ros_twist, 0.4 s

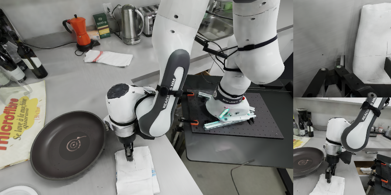R 449 280 437, -6 19 -98, -22 96 20, 67. Camera 360 507 1100, 5 -64 -77, -100 -7 0

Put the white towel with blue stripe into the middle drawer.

twist: {linear: {x: 0.000, y: 0.000, z: -0.001}, angular: {x: 0.00, y: 0.00, z: 0.00}}
gripper: {position: 0.067}
